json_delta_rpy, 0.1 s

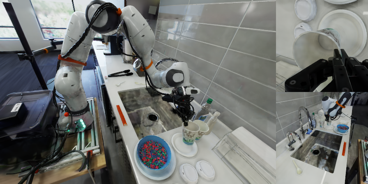R 563 -320 136, 0 -53 -85, 2 85 -53, 7. Camera 123 -609 634, 33 75 -57, 93 -36 7

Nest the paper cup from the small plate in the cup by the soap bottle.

{}
